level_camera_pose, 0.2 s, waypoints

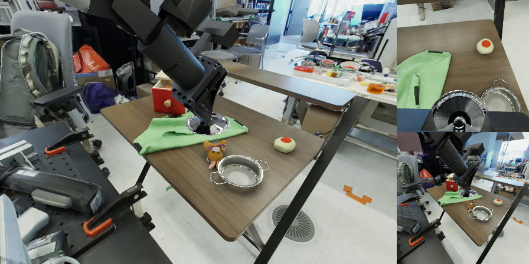R 17 207 373, 59 72 37, 52 0 -85, 16. Camera 330, 2 55 84, 100 -3 0
R504552343559572537552500415016

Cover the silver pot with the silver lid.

R514555325562573527539500408000
